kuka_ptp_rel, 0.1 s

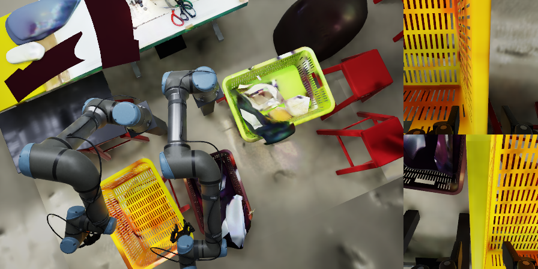R joints 69 -157 -36 -105 78 -23, -630 231 703, 47 4 -88, -9 100 0, 48. L joints 57 -123 -101 -55 84 -38, -386 653 704, 18 1 -98, -9 100 0, 48. Camera -306 -86 2086, 6 0 -100, -41 -91 -3

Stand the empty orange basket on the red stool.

R: PTP_REL {A1 -0.02, A2 -0.19, A3 0.12, A4 -0.02, A5 0.00, A6 0.00}
R: GRIP(47.9)
L: GRIP(48.5)
